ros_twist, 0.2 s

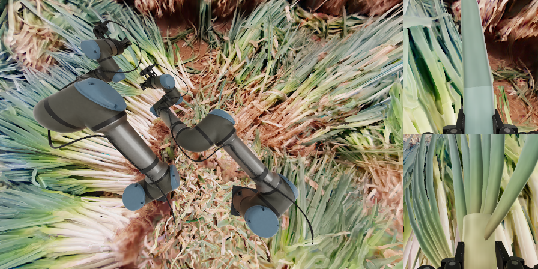R 682 507 253, 26 85 -46, 88 -40 -26, 36. L 884 598 367, 82 5 -57, 31 -87 37, 29. Camera 219 -40 947, 20 10 -98, 14 -99 -7

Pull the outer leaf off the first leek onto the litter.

right_twist: {linear: {x: -0.002, y: 0.000, z: 0.000}, angular: {x: 0.00, y: 0.00, z: 0.00}}
right_gripper: {position: 0.036}
left_twist: {linear: {x: 0.003, y: 0.000, z: 0.010}, angular: {x: 0.00, y: 0.00, z: 0.00}}
left_gripper: {position: 0.029}
